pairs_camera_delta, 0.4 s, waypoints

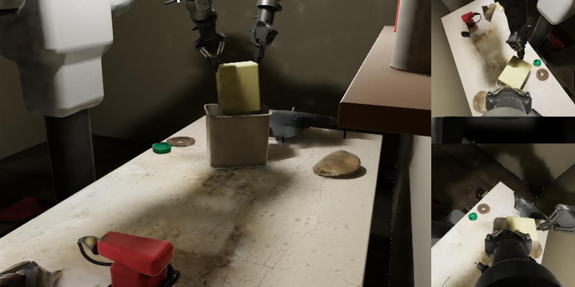R 3 -222 1278, 19 68 71, 94 -33 6, 0. L 126 -240 1293, -18 98 9, -64 -19 75, 0. Camera 505, 0 -94 -33

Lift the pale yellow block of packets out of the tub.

R: position x=-7 y=-15 z=-61 rotation rx=-0.1 ry=-0.1 rz=-1.7 | L: position x=-24 y=-7 z=-53 rotation rx=+0.1 ry=-1.2 rz=+0.3
